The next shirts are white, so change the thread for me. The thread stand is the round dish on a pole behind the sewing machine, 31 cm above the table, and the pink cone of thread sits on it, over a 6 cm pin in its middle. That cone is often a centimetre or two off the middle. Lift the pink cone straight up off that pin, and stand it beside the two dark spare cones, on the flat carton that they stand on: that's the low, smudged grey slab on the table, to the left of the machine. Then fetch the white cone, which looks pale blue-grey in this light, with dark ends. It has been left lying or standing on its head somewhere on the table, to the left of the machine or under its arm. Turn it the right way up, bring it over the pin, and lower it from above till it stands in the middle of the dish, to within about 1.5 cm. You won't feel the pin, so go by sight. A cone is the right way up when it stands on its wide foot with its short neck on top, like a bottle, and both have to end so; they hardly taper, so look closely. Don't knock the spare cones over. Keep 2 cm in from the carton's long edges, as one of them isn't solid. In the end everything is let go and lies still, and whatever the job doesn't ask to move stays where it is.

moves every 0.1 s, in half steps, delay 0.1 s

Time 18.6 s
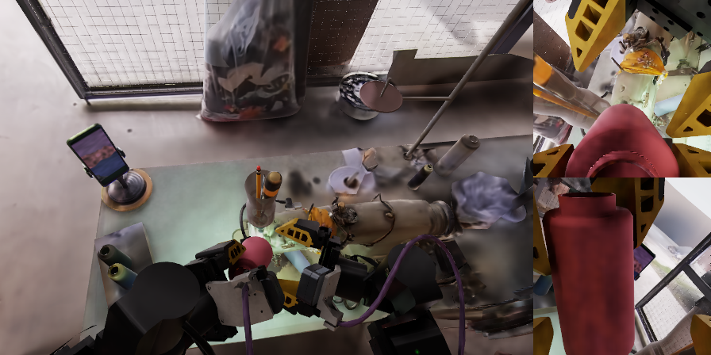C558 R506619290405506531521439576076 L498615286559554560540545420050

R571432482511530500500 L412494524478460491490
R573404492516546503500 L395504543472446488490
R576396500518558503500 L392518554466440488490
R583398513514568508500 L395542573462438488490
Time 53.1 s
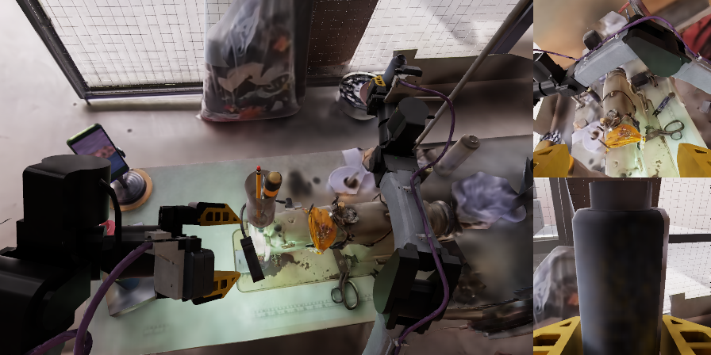C558 R578625402513493599599499487043 L495595287594531514499544410057

R500498500500500500523
R498486499507500499500
R500482500507500499500
R498482499507500499500
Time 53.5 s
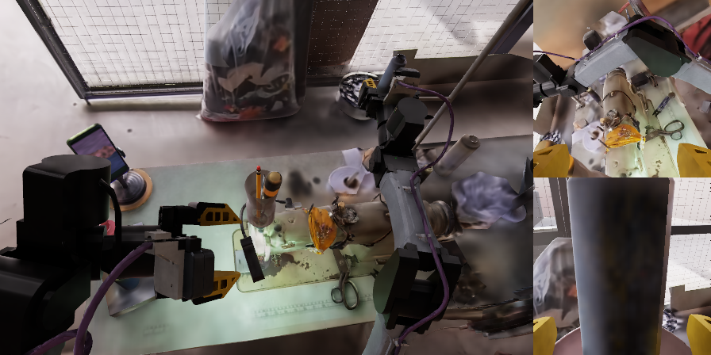C558 R578628402513497599599499487072 L495595287594531514499544410057

R498478488509500499500
R497478477509500499500
R493478454507500499500
R490466435509500499500
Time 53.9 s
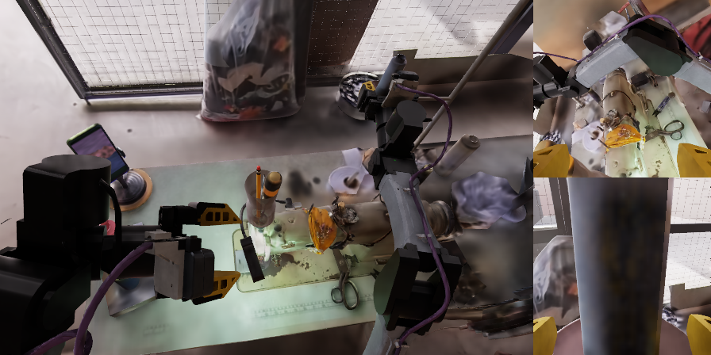C558 R578630400513498599599499487072 L495595287594531514499544410057

R488456415510500498500
R487448401514500497500
R488448406514500497500
R489450417514500497500
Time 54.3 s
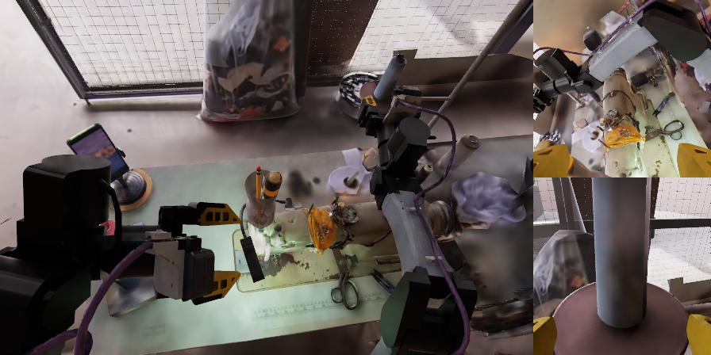C558 R576630389513500599599499487072 L495595287594531514499544410057

R492458442512500498500
R495472461509500499500
R497482481507500499500
R499488491
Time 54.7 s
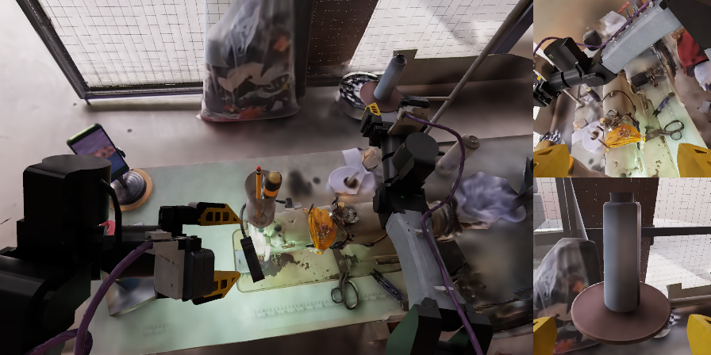C558 R575624378513496599599499487072 L495595287594531514499544410057

R500488496
R500486496
R500486496
R500486496
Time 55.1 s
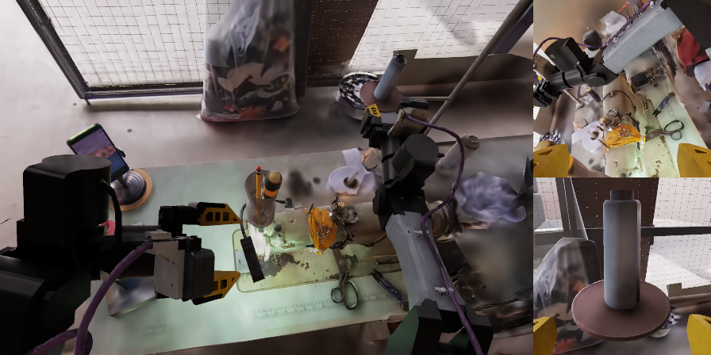C558 R575625377513496599599499487072 L495595287594531514499544410057

R500488496
R500488496
R499490497
R499494497
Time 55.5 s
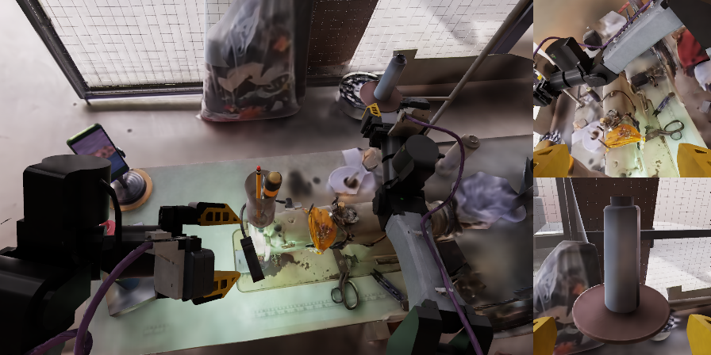C558 R575624377513494599599499487072 L495595287594531514499544410057

hold
hold
hold
hold
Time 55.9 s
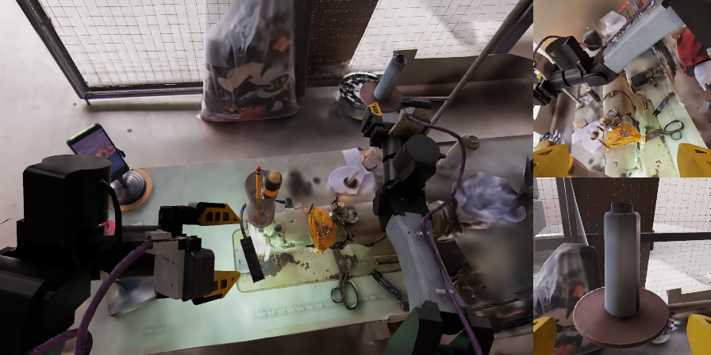C558 R575623377513493599599499487072 L495595287594531514499544410057

hold
hold
hold
hold
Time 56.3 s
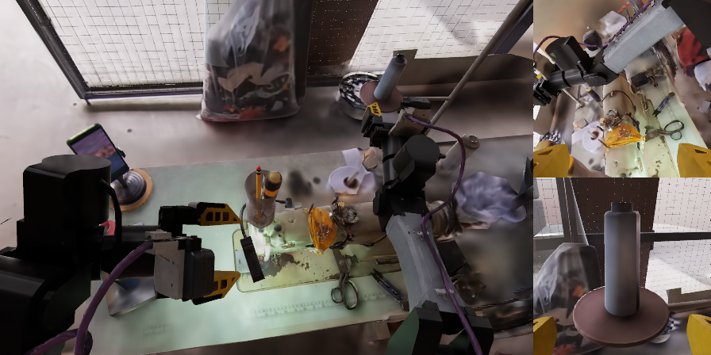C558 R575623377513493599599499487072 L495595287594531514499544410057

hold
hold
hold
hold
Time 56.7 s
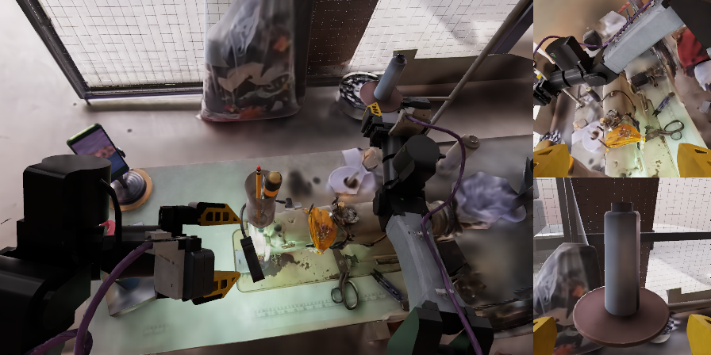C558 R575623377513493599599499487072 L495595287594531514499544410057

hold
hold
hold
hold
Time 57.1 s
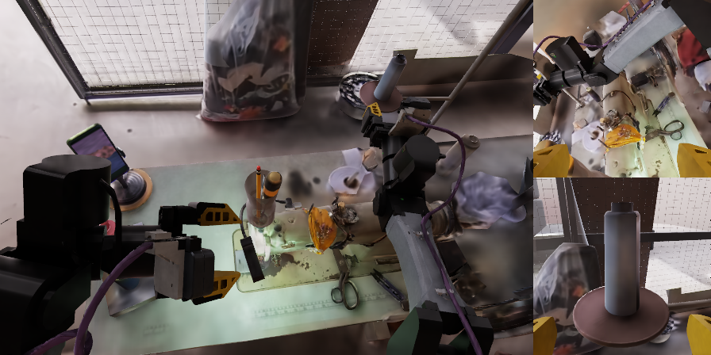C558 R575623377513493599599499487072 L495595287594531514499544410057

done
